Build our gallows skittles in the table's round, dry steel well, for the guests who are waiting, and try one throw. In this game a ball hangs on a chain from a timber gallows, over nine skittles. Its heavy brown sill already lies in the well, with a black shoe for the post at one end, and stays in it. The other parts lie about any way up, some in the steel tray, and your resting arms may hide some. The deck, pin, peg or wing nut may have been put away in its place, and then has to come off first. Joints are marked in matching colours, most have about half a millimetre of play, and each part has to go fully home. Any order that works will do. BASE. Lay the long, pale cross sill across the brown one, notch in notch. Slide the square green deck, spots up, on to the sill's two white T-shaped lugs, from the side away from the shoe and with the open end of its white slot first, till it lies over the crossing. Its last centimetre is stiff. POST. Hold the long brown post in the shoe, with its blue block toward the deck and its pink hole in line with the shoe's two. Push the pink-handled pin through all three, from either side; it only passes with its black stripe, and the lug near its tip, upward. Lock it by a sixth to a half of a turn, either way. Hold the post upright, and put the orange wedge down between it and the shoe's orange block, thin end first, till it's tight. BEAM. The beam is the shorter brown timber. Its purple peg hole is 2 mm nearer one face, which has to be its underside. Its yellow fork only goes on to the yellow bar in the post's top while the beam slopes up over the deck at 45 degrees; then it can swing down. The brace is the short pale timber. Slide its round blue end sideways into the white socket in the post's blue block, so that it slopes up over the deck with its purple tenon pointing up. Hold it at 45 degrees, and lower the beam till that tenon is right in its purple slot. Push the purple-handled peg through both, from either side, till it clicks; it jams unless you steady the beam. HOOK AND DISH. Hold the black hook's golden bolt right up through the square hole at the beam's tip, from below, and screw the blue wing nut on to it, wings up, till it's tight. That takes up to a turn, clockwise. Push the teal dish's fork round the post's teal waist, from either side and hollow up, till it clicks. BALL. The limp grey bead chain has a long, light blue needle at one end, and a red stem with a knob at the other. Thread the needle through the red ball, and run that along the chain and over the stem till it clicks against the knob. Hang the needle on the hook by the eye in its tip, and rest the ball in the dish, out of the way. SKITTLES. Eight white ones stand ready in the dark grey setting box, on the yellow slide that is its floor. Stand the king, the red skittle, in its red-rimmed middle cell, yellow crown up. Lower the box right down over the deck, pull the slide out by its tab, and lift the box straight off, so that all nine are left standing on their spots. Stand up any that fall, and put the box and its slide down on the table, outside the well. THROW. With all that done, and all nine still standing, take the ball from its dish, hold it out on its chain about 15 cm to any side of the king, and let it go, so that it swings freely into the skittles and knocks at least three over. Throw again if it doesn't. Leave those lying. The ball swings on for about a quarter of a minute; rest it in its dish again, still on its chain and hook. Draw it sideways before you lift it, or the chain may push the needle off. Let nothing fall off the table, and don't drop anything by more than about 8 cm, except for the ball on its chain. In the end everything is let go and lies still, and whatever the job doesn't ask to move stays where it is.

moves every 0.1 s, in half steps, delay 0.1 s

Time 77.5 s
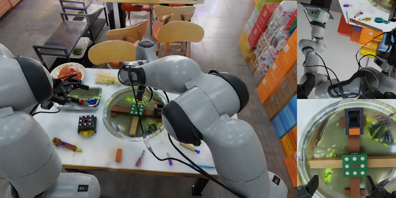C551 R493707425491599506479504402089e536595317 L437655374595515472525518595064e420578313

R562422505499508508500 L522550480525532510478
R562420505500508506500 L522554480527532510493
R560422505500506506500 L520554479527530510500
R562422505502506506500 L520552479527530508500
R562420507502506504500 L520552479527530508500
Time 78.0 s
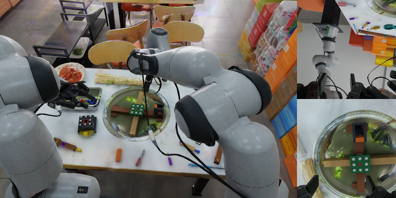C551 R501693428487599510475506403089e543589313 L440663370588524458540510591049e422579316

R564424507502506504500 L520552479525530508500
R564422507504506502500 L522552478525532508500
R567420509504506500500 L522552476525532508500
R565422509504506498500 L522552476525532508500
R550446502 L524558472529536508500
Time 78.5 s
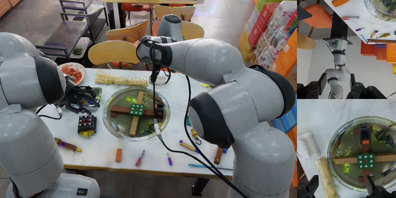C551 R510677432484597516472511405089e549583309 L443673367575537445558502581049e426579317

R536472497 L529566466531540508500
R525492494 L533570460533544509500
R518504495 L536570455535544509500
R518506497 L536566453535546509500
R516502499 L536562451537546509500
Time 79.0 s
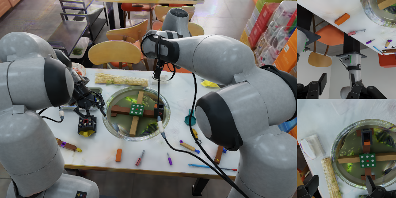C551 R512675431483597516471511405089e551582307 L448685363557551435576497564049e430579317

R516500499 L534560449537546509500
R512500503 L534558449537546509500
R506498502 L532558446537546509500
R500498504 L532560446537546509500
R498496504 L530560448537546509500
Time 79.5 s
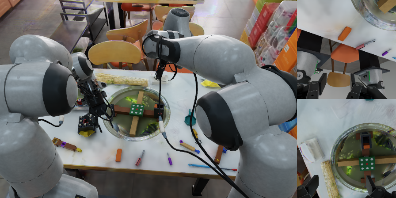C551 R515675431485598515471510405089e551582307 L453698357532567433592495539049e434577311

R496496504 L530560448537548509500
R496496504 L528560448536548507500
R496498504 L528560448536548507500
R496500504 L524556452534546507500
R498502502 L520550455530542506500
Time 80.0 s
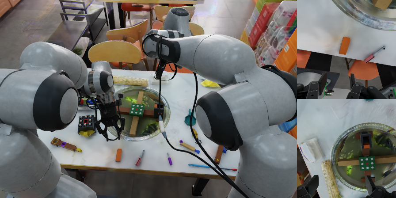C551 R514674431485598515470510405089e551582307 L459711351508581442599499511049e437575305

R498502502 L515540461526536504500
R498504502 L509532467518524501500
R498504502 L502524472512514499500
R498504502 L496518478508508497500
R500504502 L495516482508504497500
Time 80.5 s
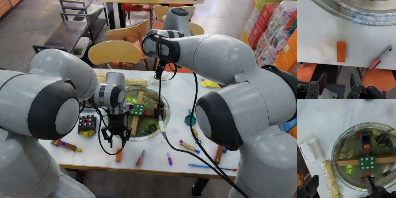C551 R514674431485598515470510405089e551582307 L461719347497585448600501497049e439574303

L495516484506504496500
L497518482506504496500
L499518482504504496500
L499518482504506496500
L501514484504506496500
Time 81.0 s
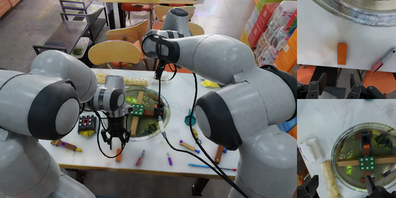C551 R514675431485598515471510405089e551582307 L461721346497586449600502498049e439574303

L503510486502506496500
L503508488502506496500
L503508490502504496500
L503508490502504496500
L503506490
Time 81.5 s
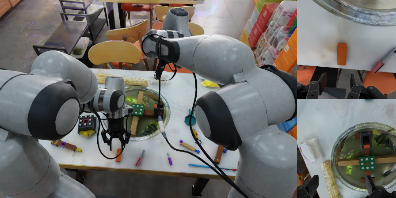C551 R514675431485598515471510405089e551582307 L461722346497587450600501497049e439574303

L501504492
L500500494
hold
L502494500
L502494500
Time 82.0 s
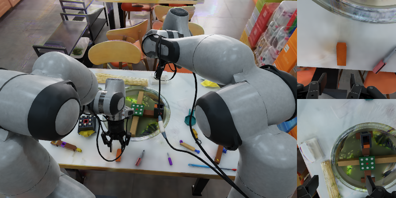C551 R514675431485598515471510405089e551582307 L461723345497587450600501495049e439574303

L502494500
L502494500
L502494500
L502494500
L502496500
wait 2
L498500496
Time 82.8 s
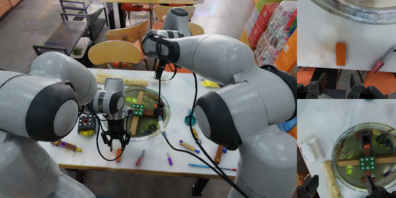C551 R514675431485598515470510405089e551582307 L461722345498587451600500496049e438574302

hold
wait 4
L500520494
L501538490
L501538492
L499550492
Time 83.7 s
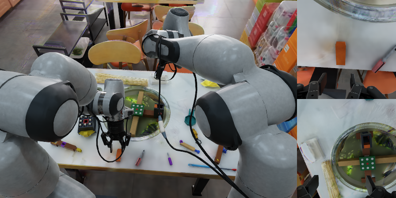C551 R514675431485598515470510405089e551582307 L461724343499587451600499496049e439574303

L498554494
L500558496
L500556498
L500546500
L500542502
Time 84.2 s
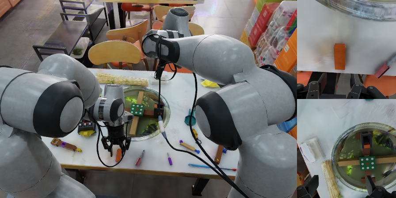C551 R514675431485598515470510405089e551582307 L461730341499587451600499496049e440575306

L500538502
L500538502
L500538502
L500540500
L500536500
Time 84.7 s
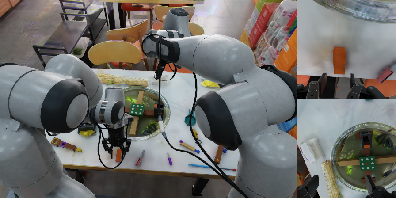C551 R514675431485598515470510405089e551582307 L461733341499587451600499496049e442576308

L500530502
L500524504
L500522504
L502520506
L502520506
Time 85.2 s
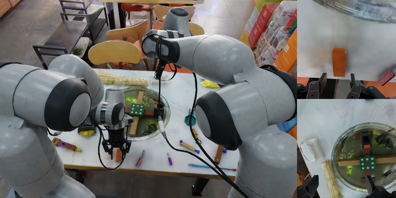C551 R514675431485598515470510405089e551582307 L461734340499587451600499496049e443577310

L500518504
L502514504
L502508504
L504502506
L504498506
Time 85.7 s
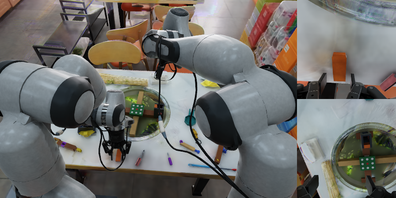C551 R514675431485598515470510405089e551582307 L461737341498587450600500496049e444578312

L504496502
L502496500
L500496496
L500496496
L500496496
L500496496
L500496496
L498496496
L498496498
L498496498
